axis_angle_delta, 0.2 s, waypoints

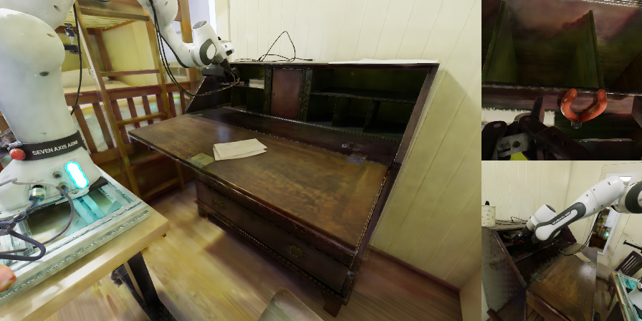R 848 111 148, 65 4 -76, -7 100 0, 88. Camera -74 -659 282, 69 54 -47, 61 -79 -2

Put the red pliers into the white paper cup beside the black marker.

position: 0.0 -0.3 0.1; rotation: 0.42 0.91 0.00 0.7
